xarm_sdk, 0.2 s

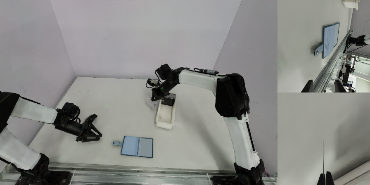R 419 -65 103, 18 45 -87, 62 -74 -25, 0. L 181 215 65, -6 -88 -47, -3 -47 88, 30. Camera -183 19 664, 76 0 -65, 2 -100 2
right.set_servo_cartesian([419.1, -65.1, 103.3, -163.9, -24.4, 32.9])
right.set_gripper_position(3)
left.set_servo_cartesian([181.0, 215.3, 64.7, 118.1, 0.2, -4.0])
left.set_gripper_position(274)

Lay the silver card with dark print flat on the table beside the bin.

right.set_servo_cartesian([407.9, -17.2, 90.2, -152.0, -23.6, 18.6])
right.set_gripper_position(0)
left.set_servo_cartesian([181.1, 215.3, 64.8, 118.1, 0.3, -3.9])
left.set_gripper_position(273)
